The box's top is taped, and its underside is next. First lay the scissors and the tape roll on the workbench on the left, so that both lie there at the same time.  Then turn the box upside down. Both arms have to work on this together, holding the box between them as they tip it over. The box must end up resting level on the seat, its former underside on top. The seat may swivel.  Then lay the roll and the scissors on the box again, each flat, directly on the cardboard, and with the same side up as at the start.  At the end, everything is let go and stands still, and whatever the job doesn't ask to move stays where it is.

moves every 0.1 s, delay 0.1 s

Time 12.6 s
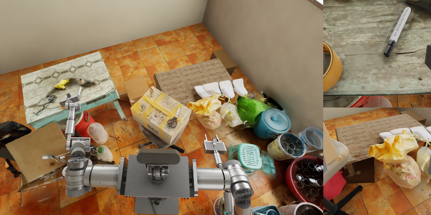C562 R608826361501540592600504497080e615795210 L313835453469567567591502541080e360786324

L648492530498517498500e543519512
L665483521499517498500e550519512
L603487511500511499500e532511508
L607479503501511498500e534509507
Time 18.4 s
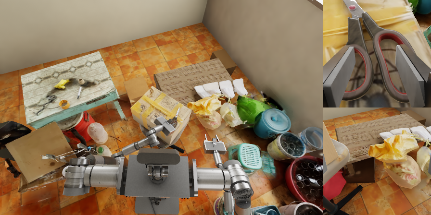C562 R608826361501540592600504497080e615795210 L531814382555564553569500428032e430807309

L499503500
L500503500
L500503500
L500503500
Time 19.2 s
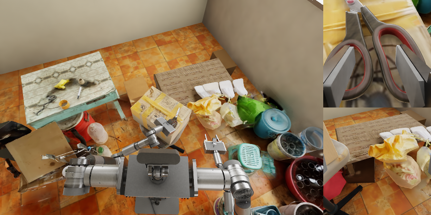C562 R608826361501540592600504497080e615795210 L531816382555564553569501427032e429808308

L499503500
L500503501e503501495
L500503500e503501495
L500503499
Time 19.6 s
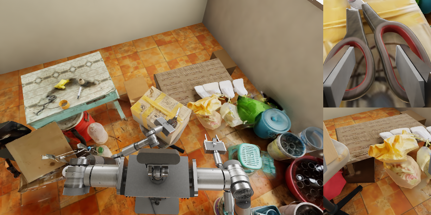C562 R608826361501540592600504497080e615795210 L531816383555564553569501428032e429808307

L500503500
L500503500
L500500500
L500500500
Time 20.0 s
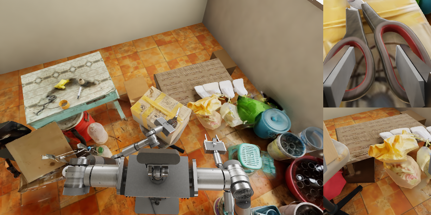C562 R608826361501540592600504497080e615795210 L531817383555564553569501428032e430808306

hold
hold
L500500500500500500468
L500499500500500500468
L499491500500500500487
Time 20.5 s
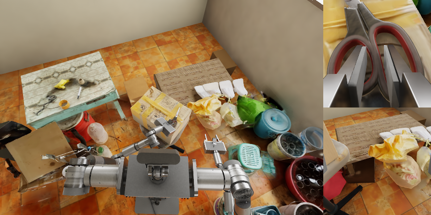C562 R608826361501540592600504497080e615795210 L532816382556564553569500428009e430808307

L499483499500500500492
L496466509500499500492
L493452518501498500492
L490448527501496499492
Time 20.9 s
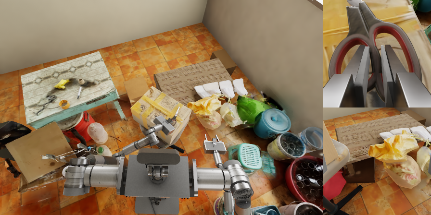C562 R608826361501540592600504497080e615795210 L529807385553566553570501429009e433804313

L487451532501496499492
L484454536501496499492e495472546
L483457538501495499492e488469550
L480457540502495501492
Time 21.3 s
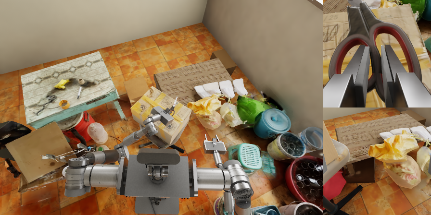C562 R608826361501540592600504497080e615795210 L523788399551565556574500433009e435794327

L481457538502495500492
L482457538501494500492e488463541
L482458538501494500492e482458544
L486472526502497501492
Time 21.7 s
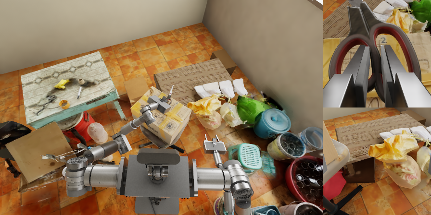C562 R608826361501540592600504497080e615795210 L516772414546565560579500439009e432783340

L495490509
hold
hold
hold
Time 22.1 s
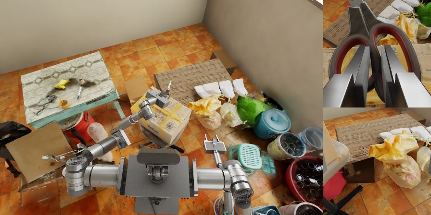C562 R608826361501540592600504497080e615795210 L514769416546564561580501440009e429778346

L498501503500499500492e498501500
L493506512501496499492e493502501
L485514525501492498492e487504501
L475522538501488498492e481504502
L466529547502485498492e475504503
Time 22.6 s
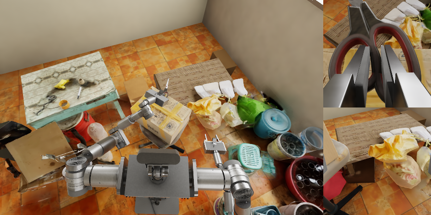C562 R608826361501540592600504497080e615795210 L510774426541562567586499449009e424779346

L454534555504482498492e469505503
L443539560505481498492e463505502
L432543563506482499492e459504501
L421545563507483499492e455503500
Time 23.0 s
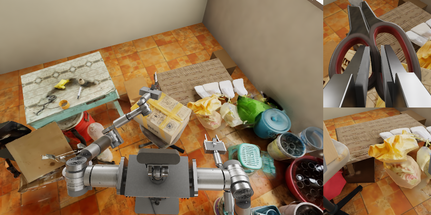C562 R608826361501540592600504497080e615795210 L489788451524555580596496473009e411780347

L410547559508484500492e452501498
L401548554508486501492e450499497
L395549547507488502492e450497495
L389550538505491502492e449494493
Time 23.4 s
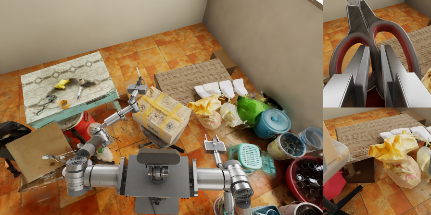C562 R608826361501540592600504497080e615795210 L451806475508544590600495493009e392779346

L385550527503493503492e449492491
L380551517501494504492e450490490
L379551506498496503492e452488489
L378549495494496503492e454487487
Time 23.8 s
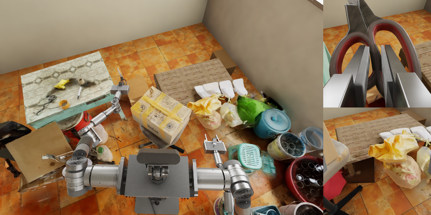C562 R608826361501540592600504497080e615795210 L406826484502542591600496500009e373776343

L379546484492496503492e458486487
L385541476491495502492e462485487
L390537469489494502492e466485487
L402530466489494501492e471486488
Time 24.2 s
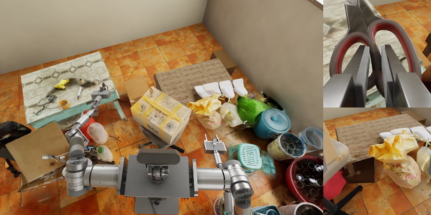C562 R608826361501540592600504497080e615795210 L360844476495553584600499507009e357770338

L415524466491494500492e476487490
L430517469492495500492e481490491
L448512474494496500492e486491494
L469505485496498501492e492496496
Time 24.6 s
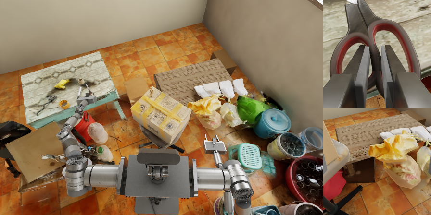C562 R608826361501540592600504497080e615795210 L331853463489563577599499514009e349766335

L488503494e498499499
L497500499
hold
hold
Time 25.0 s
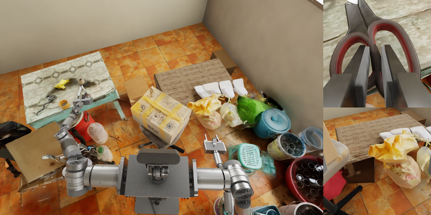C562 R608826361501540592600504497080e615795210 L328854462489565575599500515009e348765334

hold
hold
L500501500
L500502500
L500502500
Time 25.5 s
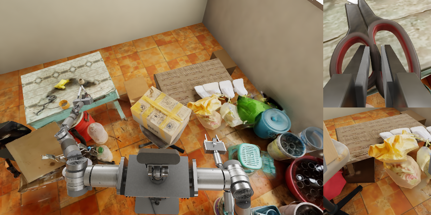C562 R608826361501540592600504497080e615795210 L328854462489564576599500514009e348766334

L501503500
L500503500
L500503500
L500503500
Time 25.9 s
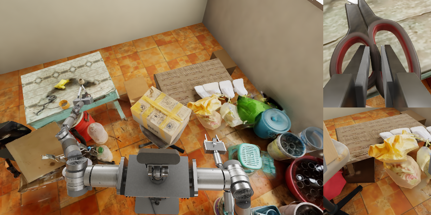C562 R608826361501540592600504497080e615795210 L328854463489564576599500514009e349766335

L501503500
L501503500
L500504500
L500503500
